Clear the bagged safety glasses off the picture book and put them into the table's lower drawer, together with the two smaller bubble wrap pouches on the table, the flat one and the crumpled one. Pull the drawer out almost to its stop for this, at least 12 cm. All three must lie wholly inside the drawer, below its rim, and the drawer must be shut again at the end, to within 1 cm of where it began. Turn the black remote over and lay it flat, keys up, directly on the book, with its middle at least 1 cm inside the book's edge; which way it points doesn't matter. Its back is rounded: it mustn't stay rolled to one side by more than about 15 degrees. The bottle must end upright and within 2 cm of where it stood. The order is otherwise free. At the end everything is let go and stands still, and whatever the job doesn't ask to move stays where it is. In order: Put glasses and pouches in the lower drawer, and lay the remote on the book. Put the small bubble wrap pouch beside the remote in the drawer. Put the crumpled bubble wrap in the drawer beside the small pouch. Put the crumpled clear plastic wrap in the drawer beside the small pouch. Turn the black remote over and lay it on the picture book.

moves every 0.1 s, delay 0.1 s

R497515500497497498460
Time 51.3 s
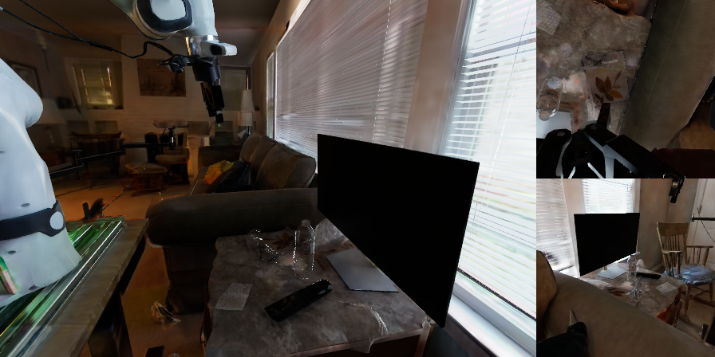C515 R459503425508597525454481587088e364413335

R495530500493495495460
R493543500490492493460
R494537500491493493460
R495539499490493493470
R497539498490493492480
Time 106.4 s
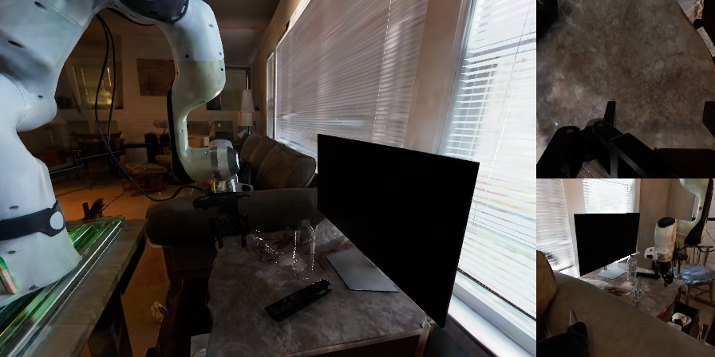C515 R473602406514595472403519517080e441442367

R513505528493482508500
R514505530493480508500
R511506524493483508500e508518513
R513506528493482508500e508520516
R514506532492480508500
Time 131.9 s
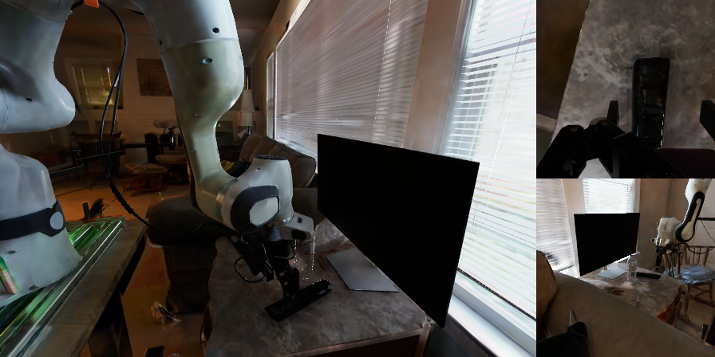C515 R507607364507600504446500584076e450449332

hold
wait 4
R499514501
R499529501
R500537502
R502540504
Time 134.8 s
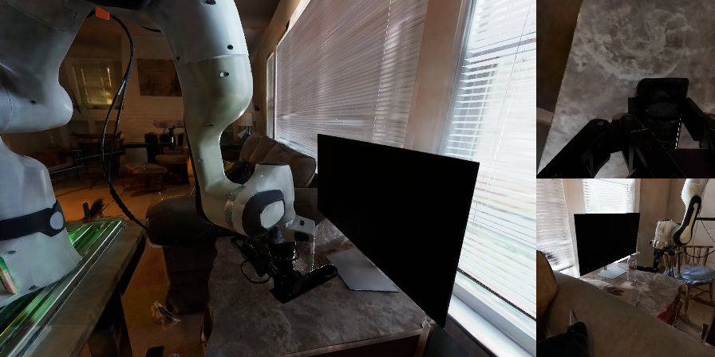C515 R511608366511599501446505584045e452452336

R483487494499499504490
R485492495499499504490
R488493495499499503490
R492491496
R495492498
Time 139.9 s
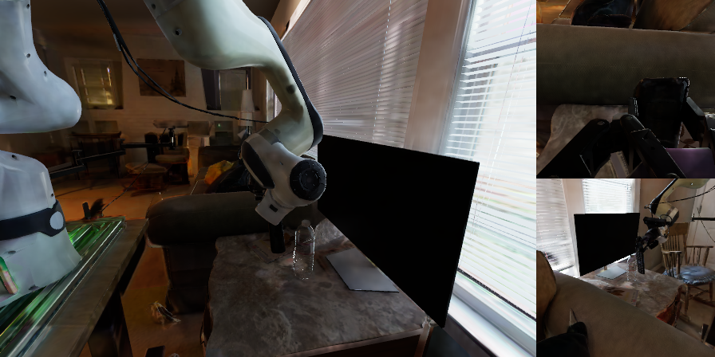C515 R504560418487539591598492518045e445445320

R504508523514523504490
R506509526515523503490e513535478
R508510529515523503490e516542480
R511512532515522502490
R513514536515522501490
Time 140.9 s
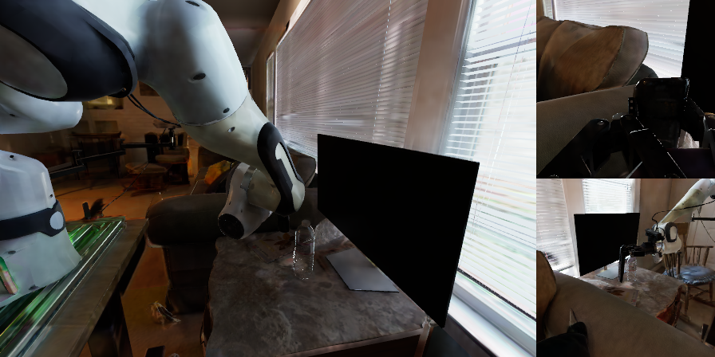C515 R514560441540501592592494461045e455473311

R516518535510513499490
R515522537510513499490
R513524536509512499490
R512524534509511499490e512544536
R508524529507509500490e510533535
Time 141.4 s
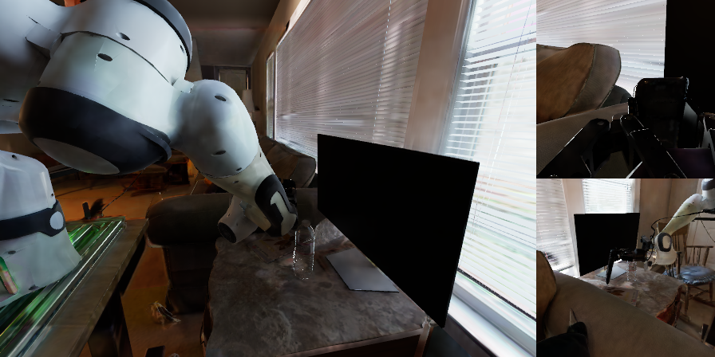C515 R522562453557486581581497442045e459491317

R502527523505505500490
R499527517
R497526512
R496525509501499501490e505504524
R494523510e505501525
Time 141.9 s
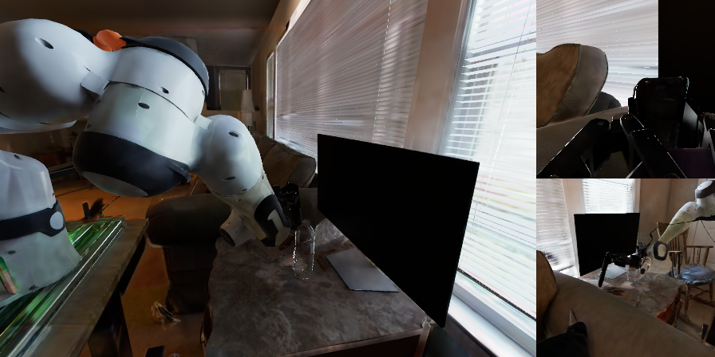C515 R526568457562481576577498436045e461499325

R492522512501498502490
R491520514501497502490
R491519513501497502490
R491517510501497503490e504496523
R491516508501497503490e503495520
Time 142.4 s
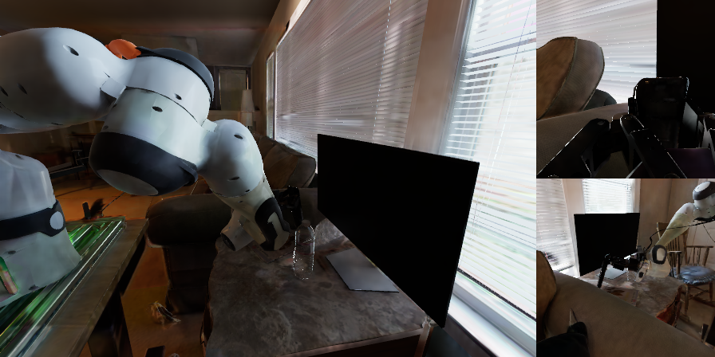C515 R526571458564480574575497434045e462500329

R489514508501496503490
R489510509501495503490
R490508508501495503490
R490508507501495504490
R490507507501495503490
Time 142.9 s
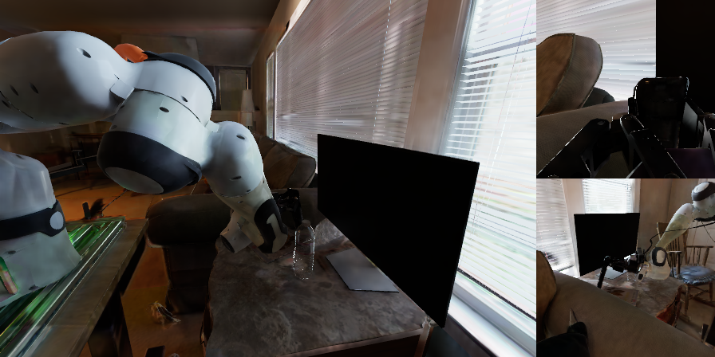C515 R526574459564480574575498434045e462500332

R493504505500496502490
R496501503
hold
hold
hold
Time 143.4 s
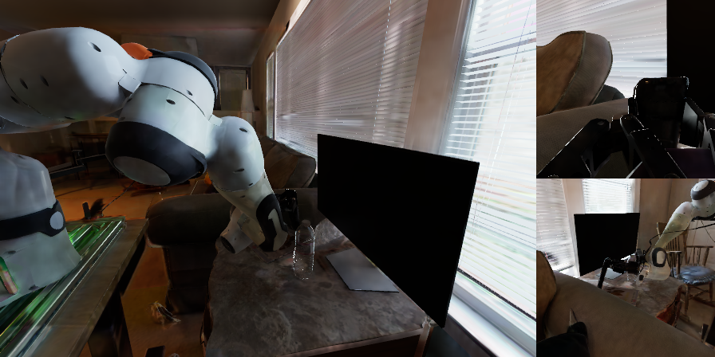C515 R524575461561481577578499437045e463498334

R499502499
R498502499
hold
hold
hold
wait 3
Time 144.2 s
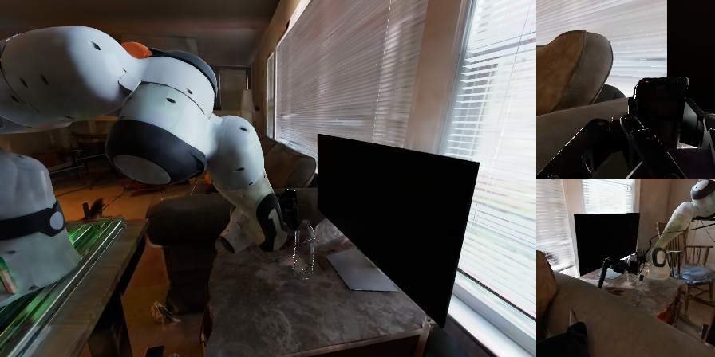C515 R524575461561481577578500438045e463498333

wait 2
R495503492
R489506485
R484509478499501501490
R480510474e498493486
R477509471497500501490e498487485
R474510471495499502490
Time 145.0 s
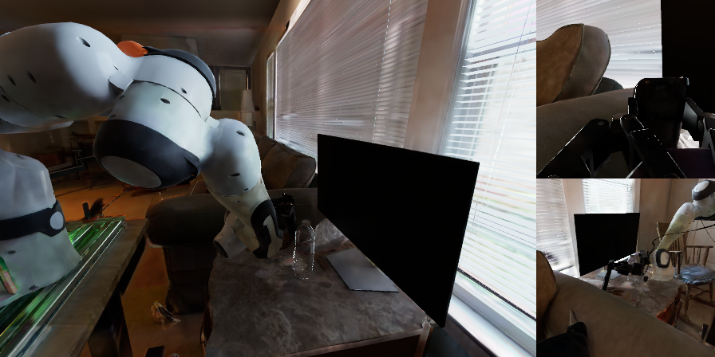C515 R520578455563484576577502436045e462498330

R471515468489499505490
R469519465486499508490
R468525464482499511490
R469529463480498512490
R476523472484498509490
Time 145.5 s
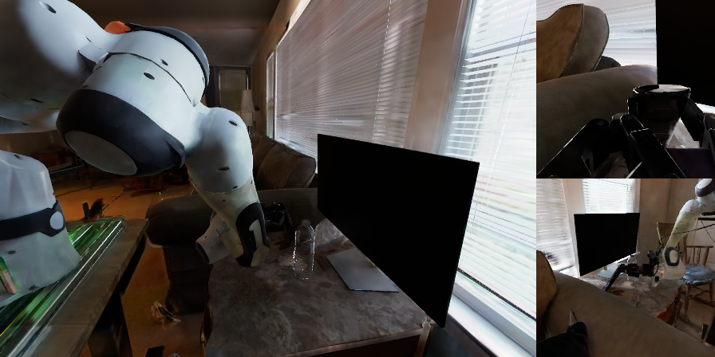C515 R511584445564497576576503436045e461492324

R478526474484498510490
R479529474483498510490
R482525479485498508490
R482529478484498509490
R482532477483498510490
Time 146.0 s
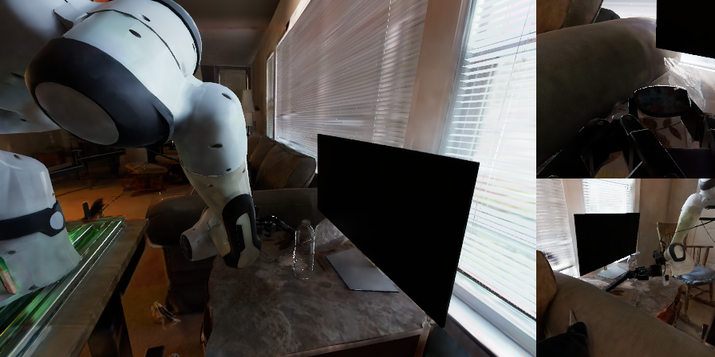C515 R503594436563519576577502436045e460484321

R486526482486498508490e500481513
R486530483486498509490e502482518
R487534485484498510490
R490527490487498507490
R492526492487497507490
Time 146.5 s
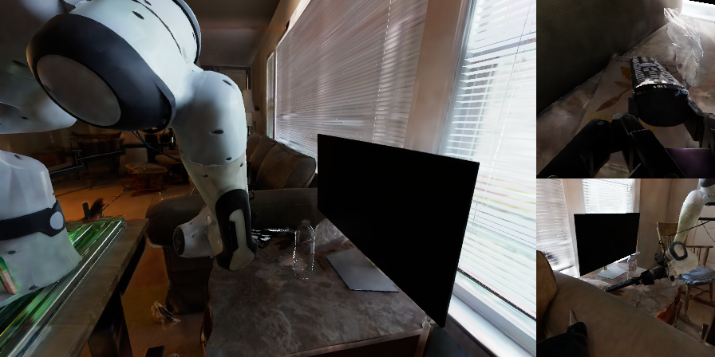C515 R498605428559539571576502435045e460480323

R494526493488497507490
R496525494489497506490
R497523496490497505490
R499521497491497505490
R499520498491498504490
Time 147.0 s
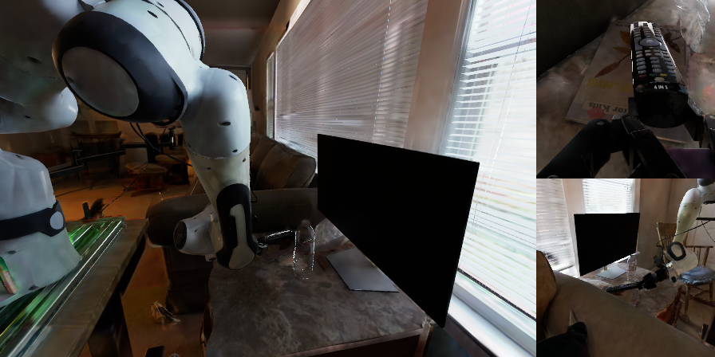C515 R495613425555551566576502436045e461478328

R500516499493498503490
R501514500493498502490
R501514500494497502490
R501514500494497503490
R501515500494498503490
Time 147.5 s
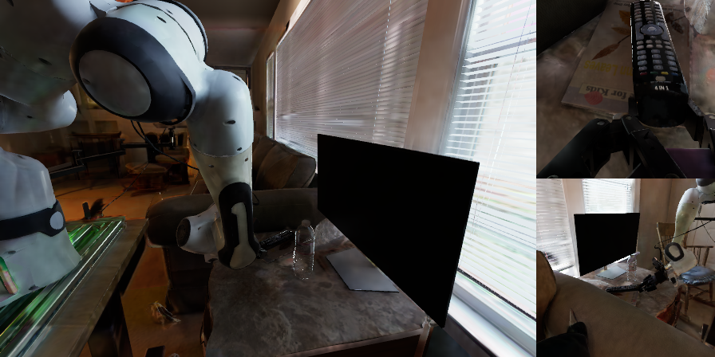C515 R494618424552558563577501436045e462479331

R501514501494498503490
R502511502495498501490e502500517
R502509502496498501490e502500515
R502507502497498500490
R502505502497498500490
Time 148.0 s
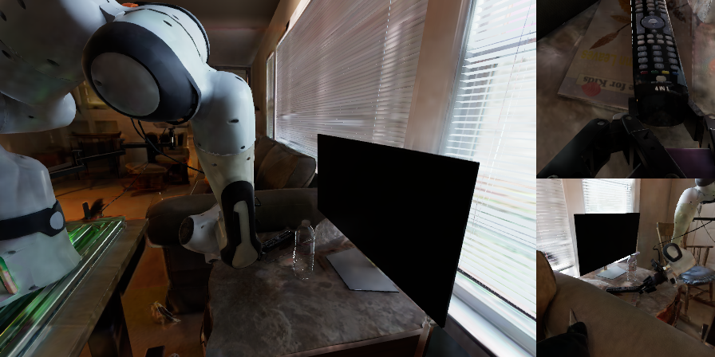C515 R494620424551561561577501436045e462479334

R502504502498498500528
R502503502498498500528
R501502502499498500528
R500501501499499500521
R500500500500500500511
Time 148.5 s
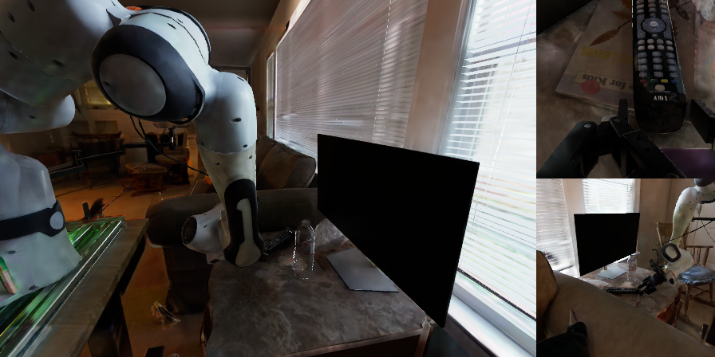C515 R495621425549562561578500437065e462479336

hold
hold
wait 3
R497480496
R494461493
R489444488
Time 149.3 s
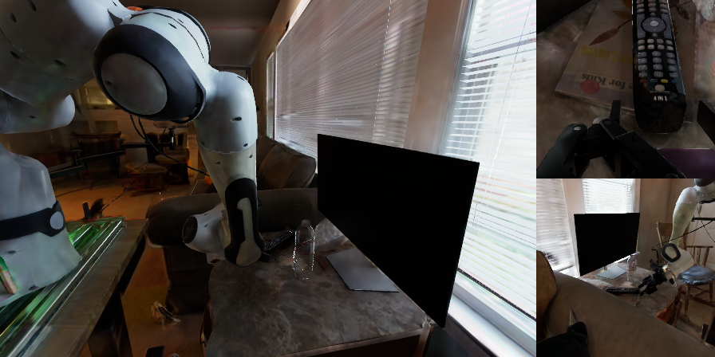C515 R495620424550562561578500437072e461475336

R485432482e476429491
R481429477e469421493
R478428475
R481446481
R485464487
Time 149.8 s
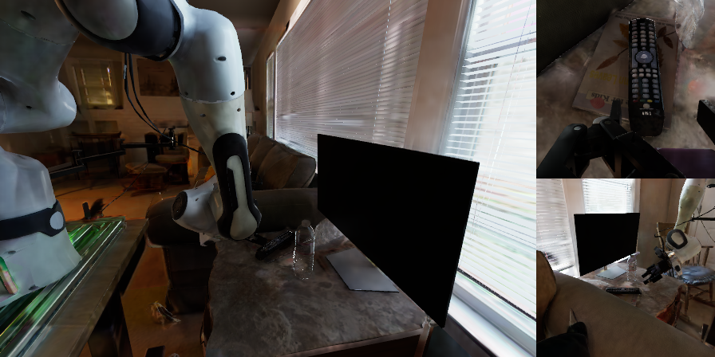C515 R491598419550562561578499437072e455458334

R490481492
R492492497
R494496500
R496497501
R498497501
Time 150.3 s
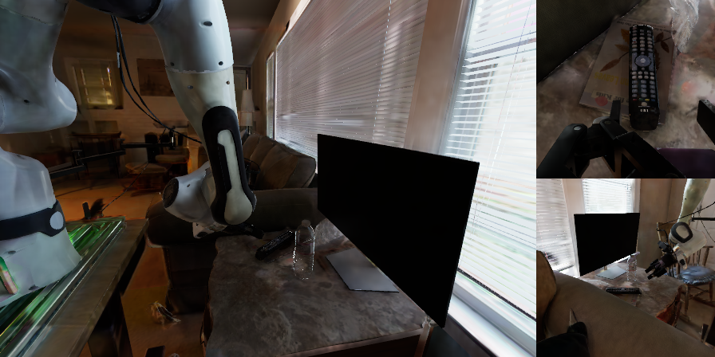C515 R489594417549563560578499438072e451450334

R500497500
R501498500
hold
hold
hold
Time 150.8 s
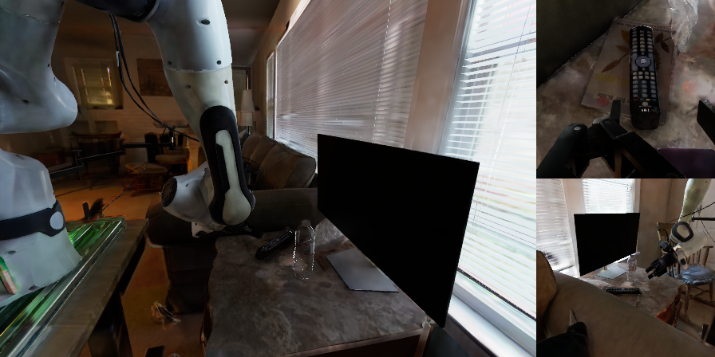C515 R488594417549562561578500437072e451450332

hold
hold
hold
hold
hold
hold
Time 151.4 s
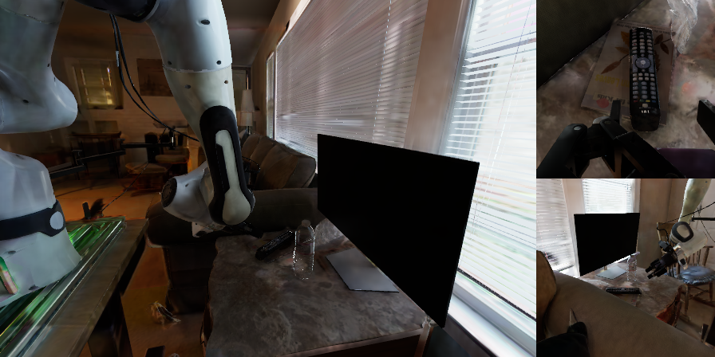C515 R489594417550562561577500437072e451450332

hold
hold
hold
hold
hold
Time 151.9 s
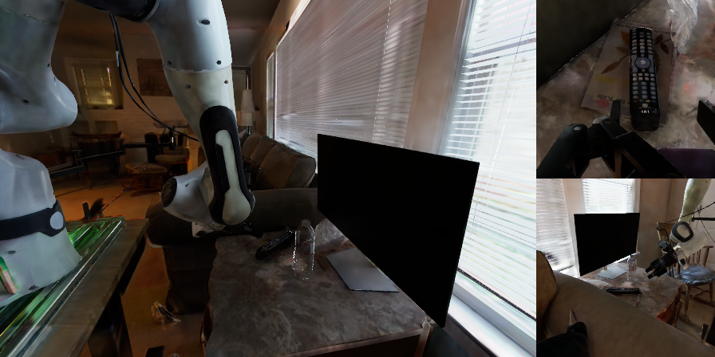C515 R489594417550562561577500437072e451450332

hold
hold
hold
hold
hold
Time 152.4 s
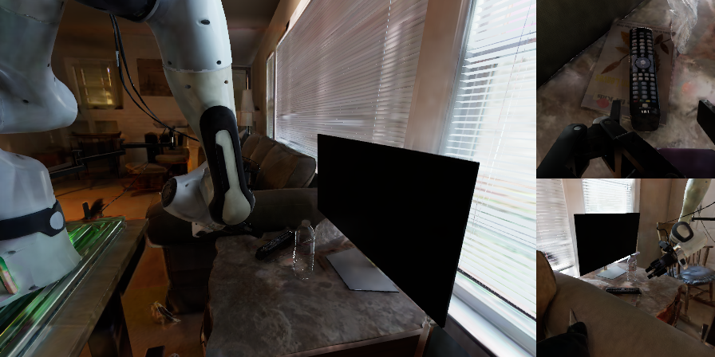C515 R489594417550562561577500437072e451450332

done
